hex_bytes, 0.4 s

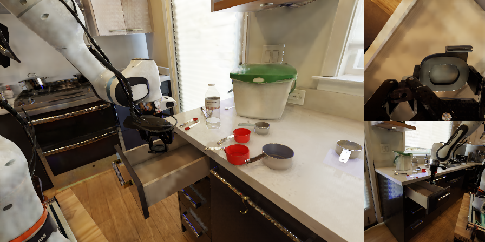R -123 386 606, 1 100 5, -94 0 33, 65. Camera 372, -3 41 91, 100 8 0

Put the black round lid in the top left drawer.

8CF97A98C8177F5925B9A
